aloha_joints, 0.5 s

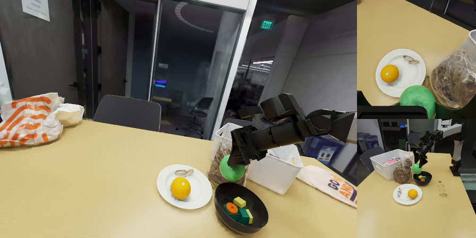R joints 31 101 91 -34 -2 -2, 399 244 198, 61 40 -69, 55 -83 0, 62. Camera 16 508 451, 94 -12 -33, -7 -98 17
[0.538, 1.758, 1.587, -0.587, -0.036, -0.035, 0.84]

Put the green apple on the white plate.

[0.593, 2.142, 1.954, -0.541, -0.009, -0.005, 0.30]
